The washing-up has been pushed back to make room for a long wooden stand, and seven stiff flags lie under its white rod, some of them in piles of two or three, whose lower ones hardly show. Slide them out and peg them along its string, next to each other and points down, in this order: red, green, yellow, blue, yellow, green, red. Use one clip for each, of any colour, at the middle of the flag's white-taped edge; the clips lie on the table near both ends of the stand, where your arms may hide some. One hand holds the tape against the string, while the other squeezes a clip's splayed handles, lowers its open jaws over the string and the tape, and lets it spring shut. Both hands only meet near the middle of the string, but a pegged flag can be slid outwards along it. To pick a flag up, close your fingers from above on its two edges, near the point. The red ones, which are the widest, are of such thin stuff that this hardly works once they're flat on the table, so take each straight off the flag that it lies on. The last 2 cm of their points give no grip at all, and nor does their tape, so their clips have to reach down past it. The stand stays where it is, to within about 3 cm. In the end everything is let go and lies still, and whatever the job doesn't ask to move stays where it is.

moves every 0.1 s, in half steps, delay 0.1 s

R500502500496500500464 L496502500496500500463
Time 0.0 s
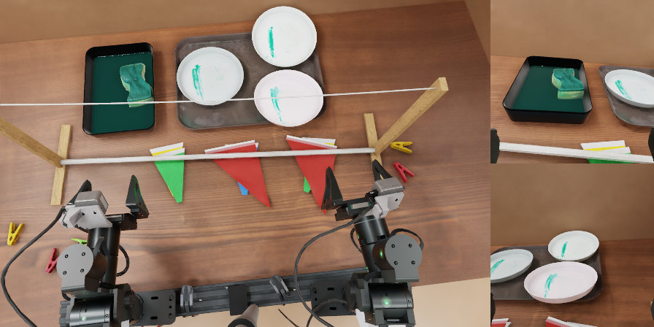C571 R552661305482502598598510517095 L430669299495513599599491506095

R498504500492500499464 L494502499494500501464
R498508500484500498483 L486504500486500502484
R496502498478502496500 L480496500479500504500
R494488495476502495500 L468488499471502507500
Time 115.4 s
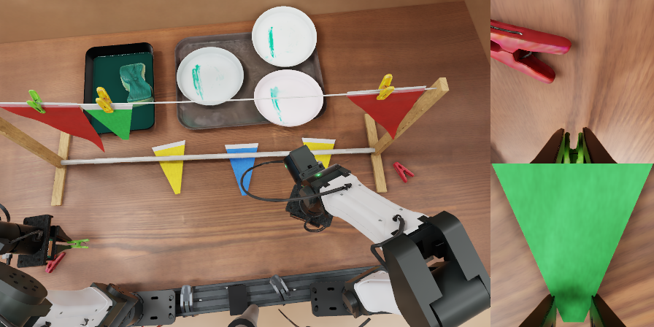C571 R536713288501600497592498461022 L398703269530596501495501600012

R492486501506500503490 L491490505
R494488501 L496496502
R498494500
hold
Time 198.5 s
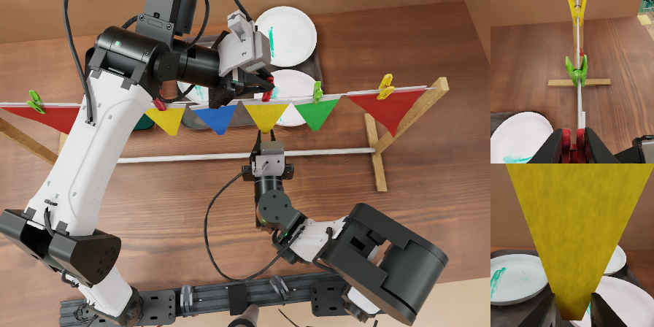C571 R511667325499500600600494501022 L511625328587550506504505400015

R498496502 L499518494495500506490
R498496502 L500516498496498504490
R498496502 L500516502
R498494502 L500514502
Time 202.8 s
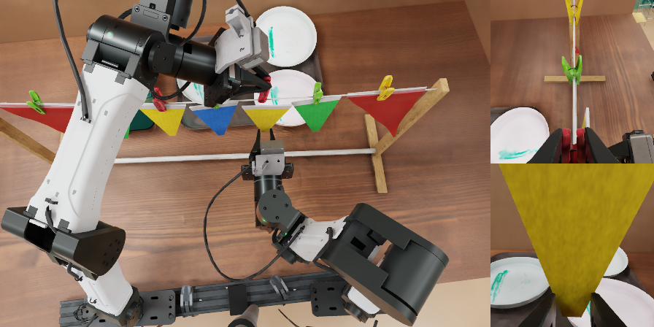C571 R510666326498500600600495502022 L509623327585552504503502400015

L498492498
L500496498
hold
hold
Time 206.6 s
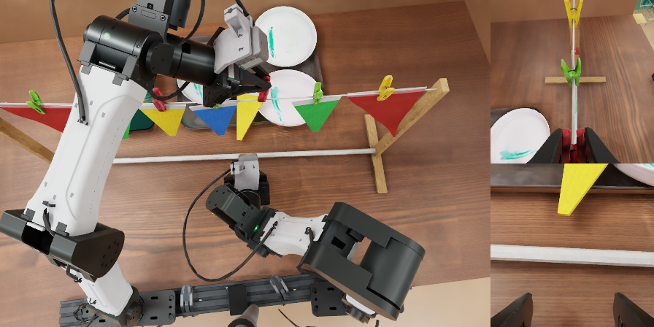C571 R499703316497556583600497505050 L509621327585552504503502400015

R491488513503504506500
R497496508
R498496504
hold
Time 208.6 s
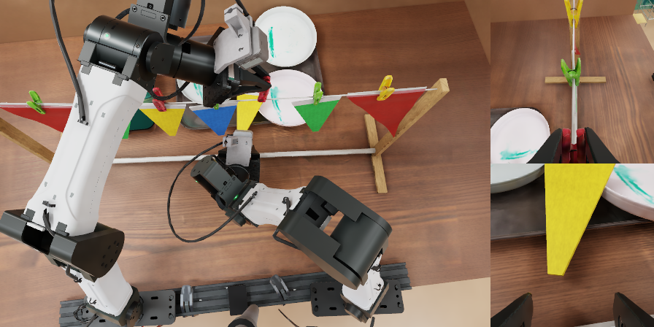C571 R499703331514554583599494488050 L509621327585552504503502400014

R494504517
R494504515
R492504515
R492504517
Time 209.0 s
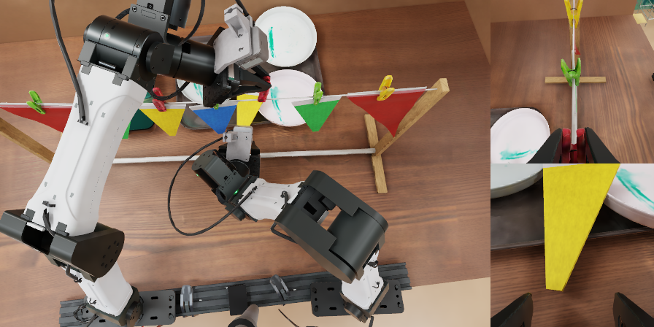C571 R499704334514554583599493488050 L509621327585552504503502400014

R492506517
R492506517
R493504513
R493502507
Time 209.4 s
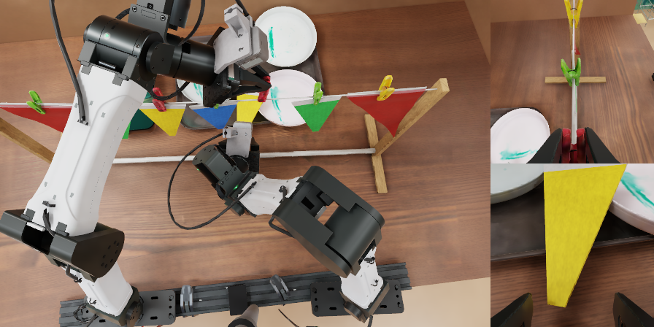C571 R499705336514554583599493488050 L509621327585552504503502400014

R494502503
R494502501
R494502501
R496502500
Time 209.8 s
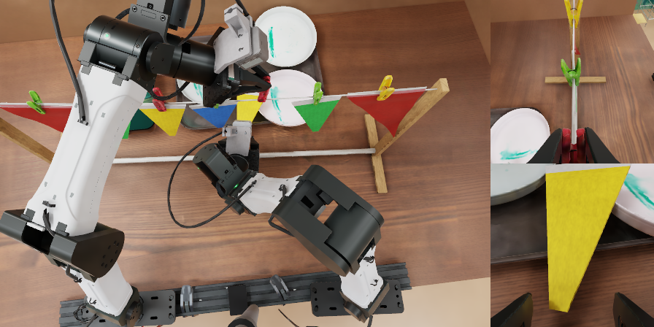C571 R498705337513554583599493488050 L509621327585552504503502400014

hold
hold
hold
hold
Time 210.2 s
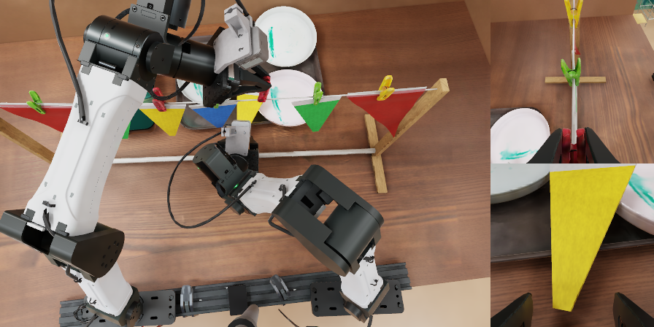C571 R498705337512555583599493490050 L509621327585552504503502400014

hold
R504502504
R505504507
R507508509
R507508509
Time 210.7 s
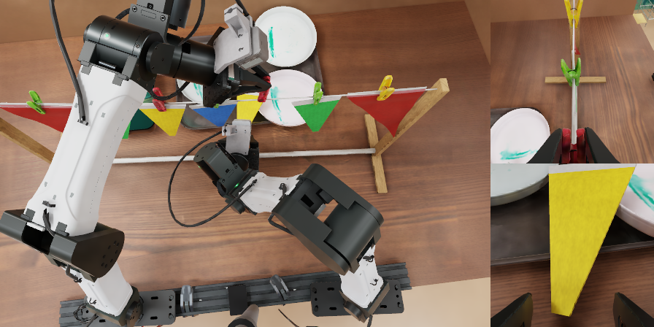C571 R498705338512554583599493490050 L509621327585552504503503400014

R505508509
R501508510
R499508512
R497506514
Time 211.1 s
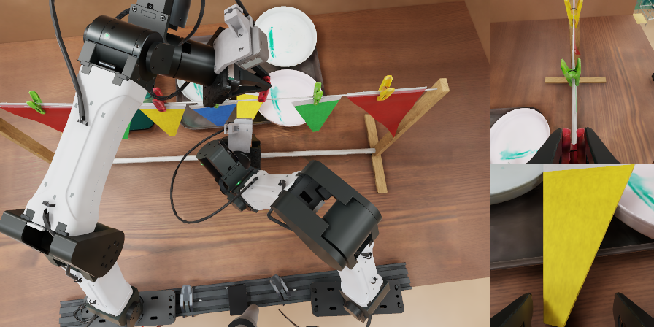C571 R499707339513555583599493489050 L509621327585552504503503400014

R497502514
R497502512
R497500508
R498500504
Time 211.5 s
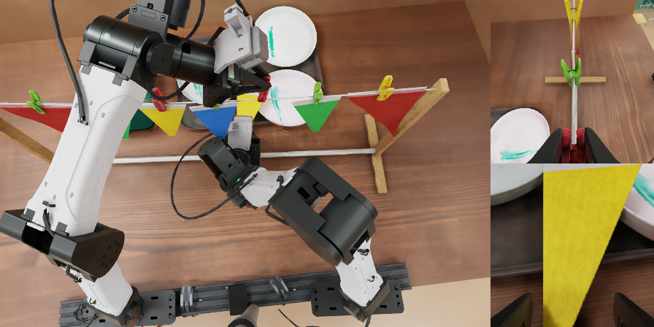C571 R499708341513555583599493490050 L509621327585552504503503400014

hold
hold
hold
hold
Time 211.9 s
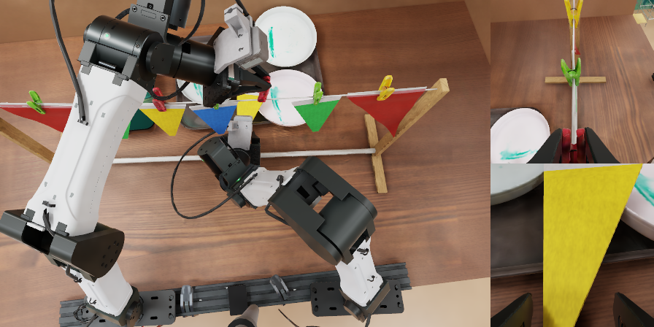C571 R499708342513555583599493490050 L509621327585552504503503400014

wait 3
R500500500500500500463
R500500500500500500463
R500500500500500500483
R500500500500500500490
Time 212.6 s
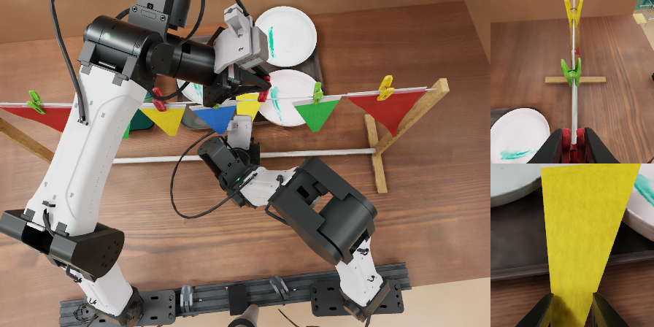C571 R499707342512555583599493490024 L509621327585552504503503400014

R500500500500500500490
R500500500500500500490
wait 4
R502496498
R504492496
R509488491
R511484487
R518480482
R523476474
R526472467
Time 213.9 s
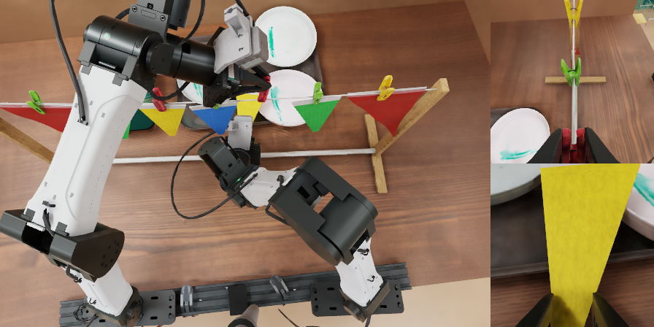C571 R499707341513555583599492490024 L509621327585552504503503400014

R524472462
R523474452
R522476444
R519476438
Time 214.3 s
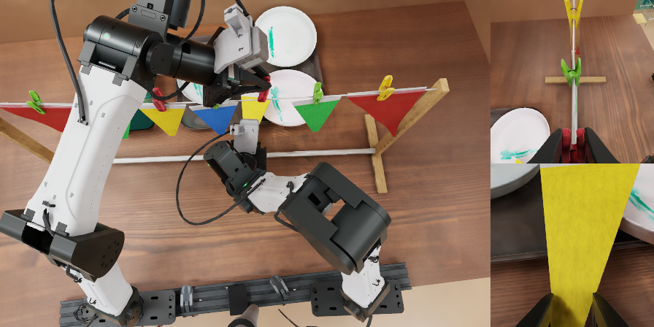C571 R503705337513555582599492490024 L509621327585552504503503400014

R517474435
R520476430504502504490
R518480424505498507490
R517484415505494509490
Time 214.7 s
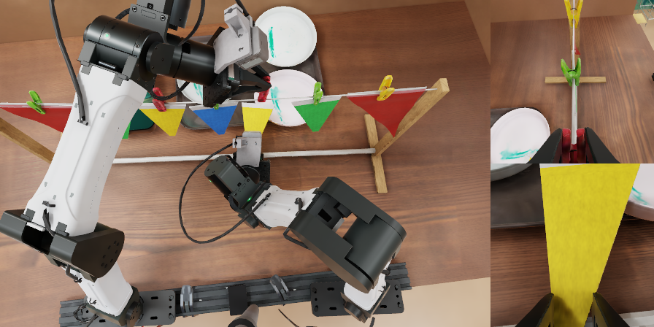C571 R504704328511556582599492492024 L509621327585552504503503400014

R515488413505492511490
R516486411505492513490
R515488413505492513490
R515488413505492513490
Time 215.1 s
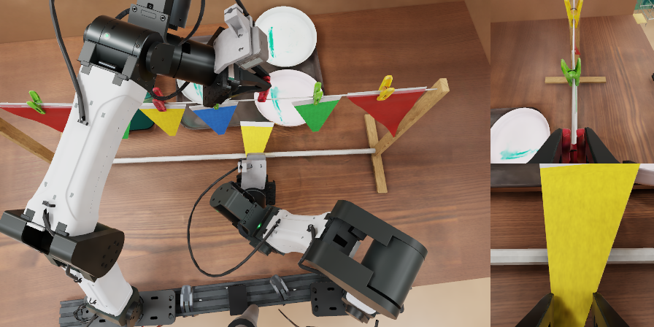C571 R505704315502557582600496500024 L509621327585552504503503400014

R517490421505494513490
R516488441505498511490
R519490452503500508490
R521492454503500506490
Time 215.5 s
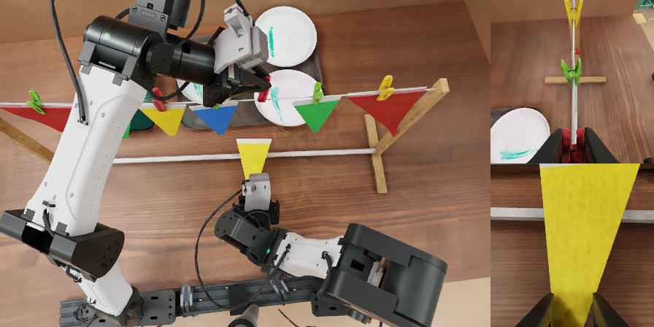C571 R504703304494556582600502506024 L509621327585552504503503400014

R523496454503498506490
R522496460504500504490
R522496468504500504490
R520494478
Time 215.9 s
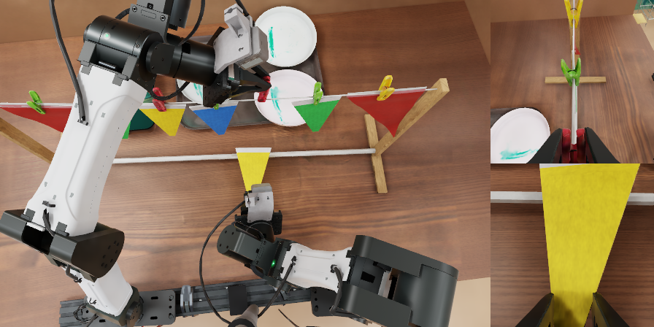C571 R504703298490556582600504509024 L509621327585552504503503400014

R522494478
R520494478
R521496474504500502490
R523496474
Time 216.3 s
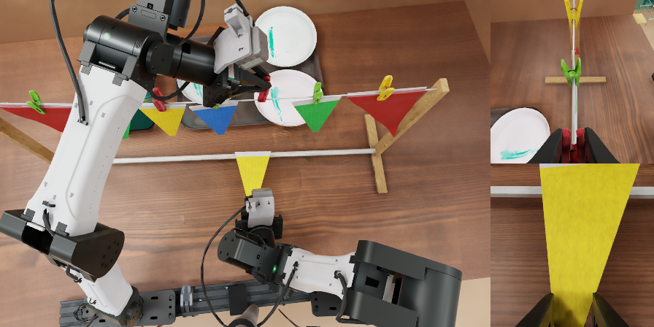C571 R504703295489556582599506510024 L509621327585552504503503400014

R522496478
R522494486
R523496490
R523496492
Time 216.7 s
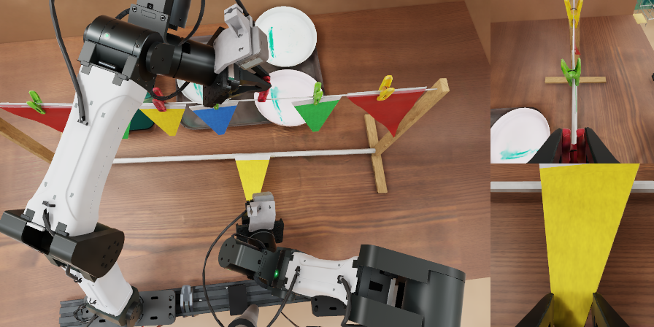C571 R504703293487556582599507511024 L509621327585552504503503400014

R523498492
R523498492
R517496494
R510496497
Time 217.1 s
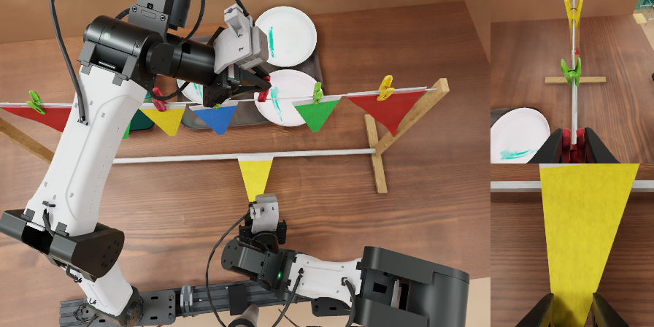C571 R506703293488556582599507510024 L509621327585552504503503400014

R504498498
hold
hold
hold
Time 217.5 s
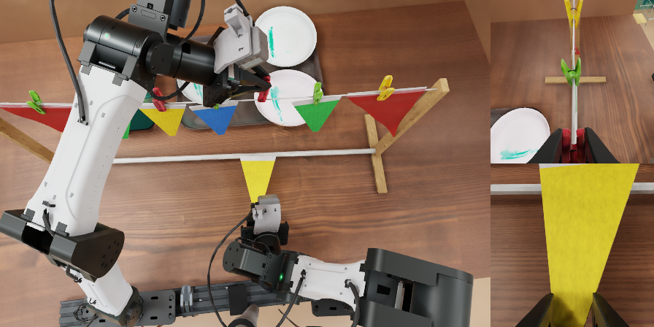C571 R507702293489555583599507509024 L509621327585552504503503400014

hold
R500506498496498500490
R499510494494496497490
R499522490486494497490
R498532484480492496490
R494534483478492498490
R494532485480492498490
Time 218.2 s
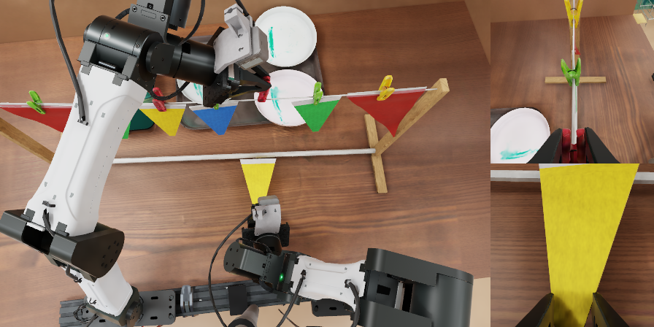C571 R508705291489558580599504511024 L509621327585552504503503400014

R493532489486494500490
R495534491490496499490
R499534494492498497490
R503532494492498497490
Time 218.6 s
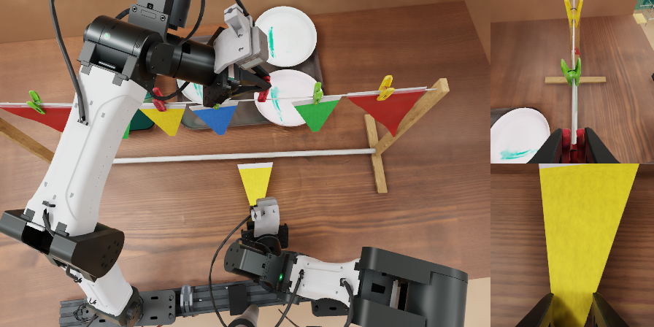C571 R507708290487562577599505513024 L509621327585552504503503400014

R498524496494498499490
R498520496494498499490
R498516496494498499531
R498514496494498499531
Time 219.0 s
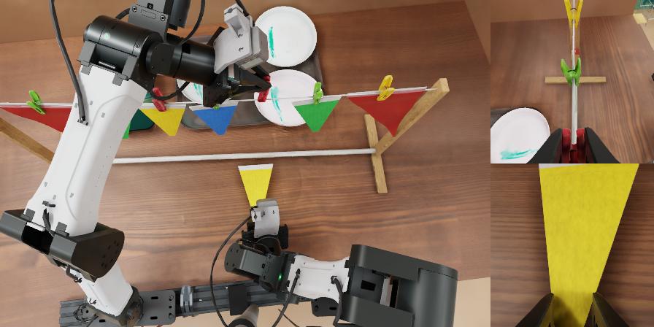C571 R507709290487562577599504513030 L509621327585552504503503400014

R498514496494498499518
R498514498494498499500
R498512498
R500508498
